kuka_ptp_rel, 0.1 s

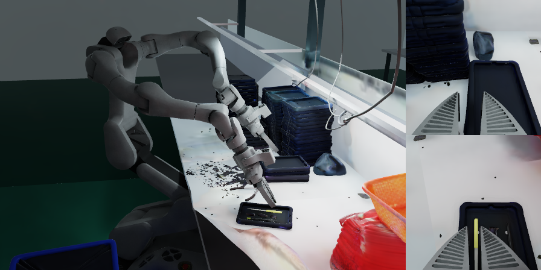R joints -16 -30 -74 -48 83 -50 -12, 764 -235 45, 51 7 -86, 15 -99 0, 20. L joints -19 16 135 -90 -164 -25 57, 691 151 118, 57 29 -77, 46 -89 1, 41. Camera 1001 -1668 841, -32 88 -34, 94 34 0

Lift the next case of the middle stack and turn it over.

R: PTP_REL {A1 -0.34, A2 -2.16, A3 1.76, A4 -4.30, A5 2.80, A6 -1.49, A7 -3.91}
R: GRIP(49.8)
L: PTP_REL {A1 1.28, A2 -0.47, A3 0.13, A4 2.25, A5 0.19, A6 0.79, A7 -0.82}
L: GRIP(42.0)
